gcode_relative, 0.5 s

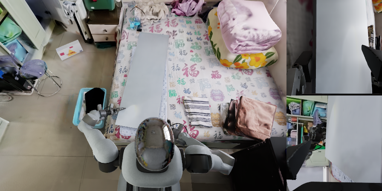R 389 -48 243, 55 79 -28, -4 -32 -95, 98. L 527 253 204, 41 -82 -41, -4 -46 89, 66. Camera -112 26 1620, 49 3 -87, 3 -100 -1

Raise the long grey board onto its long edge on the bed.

T1 G91 G1 X0.0 Y0.1 Z0.0 A0.0 B0.0 C0.0 S97.8
T2 G91 G1 X-1.4 Y10.3 Z3.0 A-0.2 B0.2 C-0.2 S0.0
